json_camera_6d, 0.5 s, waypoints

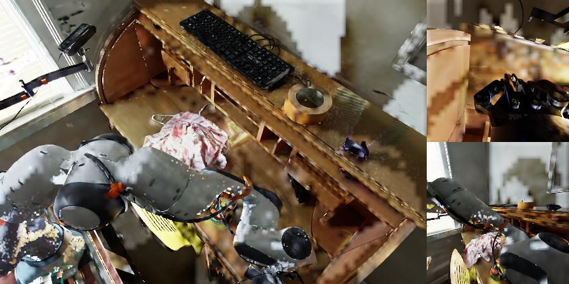R 193 411 850, 3 55 83, -79 -50 35, 17. Camera 978, 0 -56 -83
{"arm": {"position": [0.193, 0.411, 0.850], "rotation": [-0.610, 0.671, -0.421, -0.792, -0.497, 0.355], "gripper": 0.017}}

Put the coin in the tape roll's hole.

{"arm": {"position": [0.151, 0.214, 0.726], "rotation": [-0.753, 0.643, -0.140, -0.622, -0.625, 0.472], "gripper": 0.000}}
